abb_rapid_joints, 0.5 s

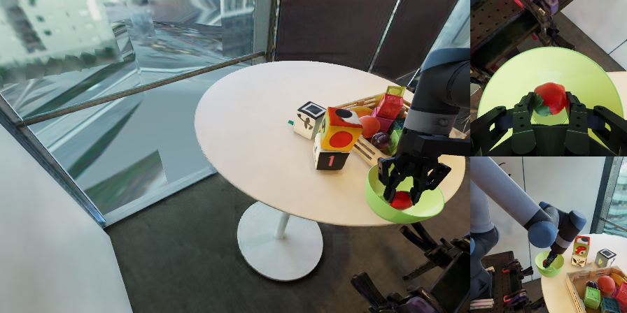R joints -209 -84 127 -109 -86 192, 357 -26 65, -32 26 -91, 67 74 -2, 39. Camera 320 451 501, 58 -38 -72, -55 -84 0
MoveAbsJ [-209.4,-83.8,127.0,-109.3,-85.7,192.0], vmax, fine, tool0;
g_MoveTo 39.1;

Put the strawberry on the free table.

MoveAbsJ [-209.6,-86.8,124.1,-103.9,-85.8,191.8], vmax, fine, tool0;
g_MoveTo 0.4;
